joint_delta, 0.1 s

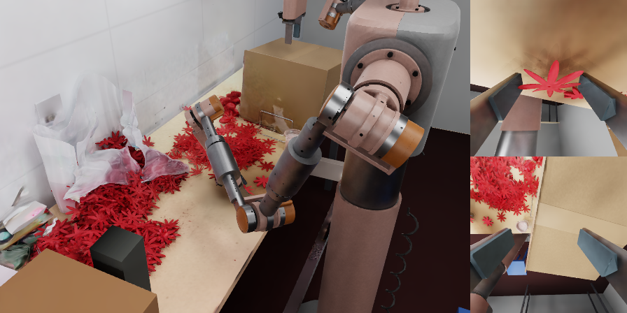R joints -20 53 -132 108 -98 127 61, 383 -388 367, 1 0 -100, 0 -100 0, 78. L joints -113 -101 129 -89 -40 116 -92, 346 80 26, -41 -29 -86, 57 -82 0, 69. Camera -67 999 775, 37 -76 -53, -90 -44 0

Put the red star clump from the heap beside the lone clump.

L488530535502462467480497
